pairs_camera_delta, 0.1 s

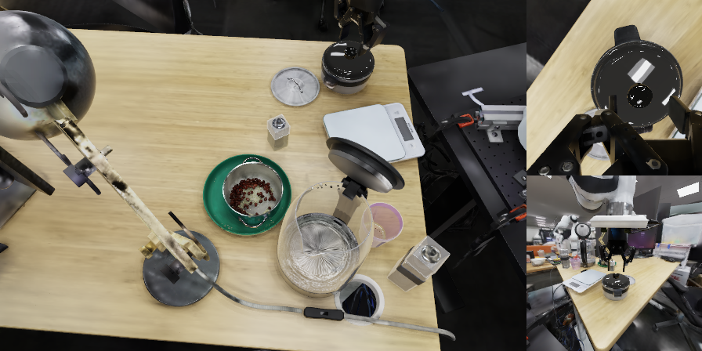R 201 -298 891, 0 46 89, 58 72 -37, 58. Camera 772, 0 -46 -89

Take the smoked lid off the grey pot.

position x=+0 y=+7 z=+17 rotation rx=+0.6 ry=+0.1 rz=-0.3 grip=-1
